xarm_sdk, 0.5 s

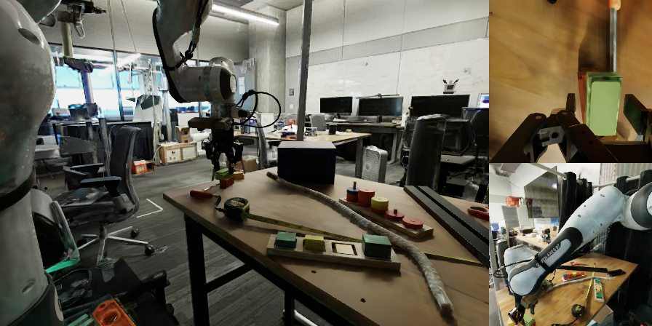R 540 373 56, -3 -2 -100, -33 94 -1, 48. Camera 62 -300 259, 63 75 -21, 76 -65 -2
arm.set_servo_cartesian([539.9, 373.3, 56.4, -179.7, -1.7, -160.4])
arm.set_gripper_position(505)

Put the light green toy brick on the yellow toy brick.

arm.set_servo_cartesian([546.9, 380.3, 47.7, -180.0, -0.5, -160.8])
arm.set_gripper_position(498)
